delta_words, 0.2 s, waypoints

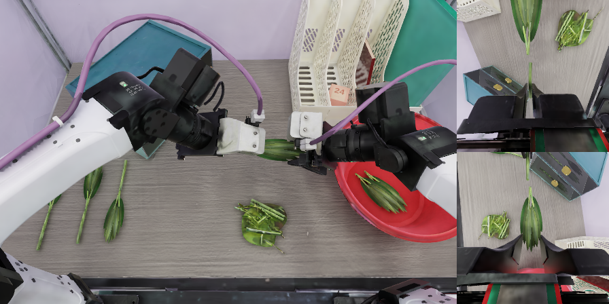R 125 512 296, -78 55 29, 12 -33 94, 41. L -49 493 302, 44 86 26, -9 33 -94, 7. Camera 707, -1 86 50, 100 2 0

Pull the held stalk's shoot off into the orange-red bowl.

R right 10 up 2 near 8 ccw 1 close 6 L left 1 near 1 tipaway 0 close 4
